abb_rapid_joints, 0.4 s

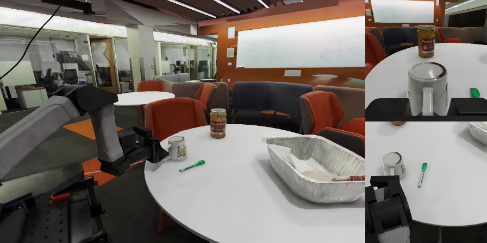R joints 30 155 68 84 18 1, 513 237 39, 98 21 -6, 21 -98 1, 12. Camera 204 -413 419, 50 81 -31, 84 -53 -3
MoveAbsJ [30.1,155.0,67.7,83.6,18.2,0.6], vmax, fine, tool0;
g_MoveTo 12.3;

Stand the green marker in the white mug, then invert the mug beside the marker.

MoveAbsJ [29.9,154.9,68.0,84.4,17.7,0.7], vmax, fine, tool0;
g_MoveTo 36.4;
